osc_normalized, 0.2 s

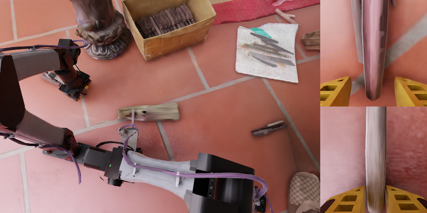R 43 90 18, 28 6 -96, 24 -97 1, 17. L 233 364 15, 0 6 -100, 97 -23 -1, 43. Camera -5 -6 709, 35 5 -94, 24 -97 3

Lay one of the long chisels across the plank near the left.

[-0.002, 0.000, -0.006, 0.000, 0.004, -0.001, 0.37, 0.000, 0.000, 0.000, 0.000, 0.000, 0.000, 1.00]
